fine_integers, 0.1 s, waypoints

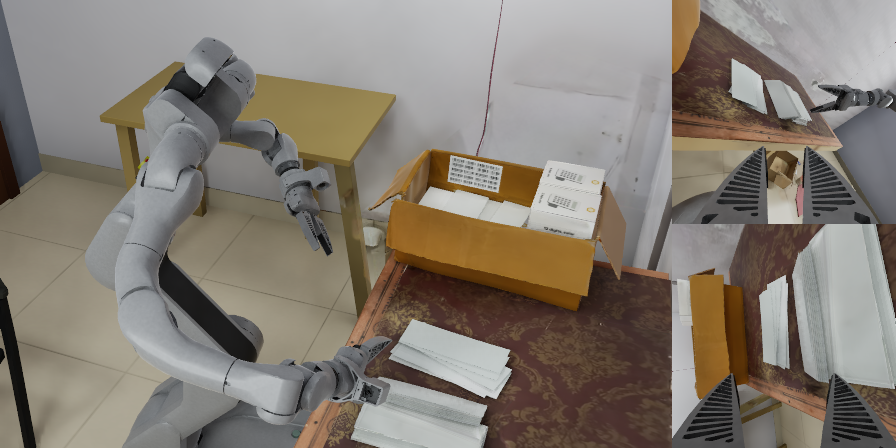R 433 -241 141, 27 77 -58, -19 -54 -82, 119. L 222 138 156, 53 -76 -37, -43 -62 66, 49. Base. Camera 602 -1385 1301, -18 81 -56, 98 22 0
43326,-24104,14096,-21581,3730,-1903,11930,22201,13805,15553,20597,-1758,8963,4890,0,0,0

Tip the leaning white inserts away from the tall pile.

43268,-24134,14156,-21444,3689,-1831,11923,22249,13829,15602,20725,-1822,8965,4885,1288,-843,52
